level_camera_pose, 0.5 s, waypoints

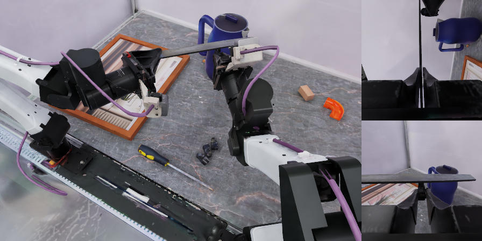R 95 436 546, -22 -27 94, 97 -1 22, 16. L -52 414 523, 83 0 55, 0 100 0, 5. Camera 716, 0 78 62, 100 0 0
R524609387478473594597499522016 L487603381583500555500600500005

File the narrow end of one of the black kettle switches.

R528609387486471595599500515000 L487603381583500556500600500000
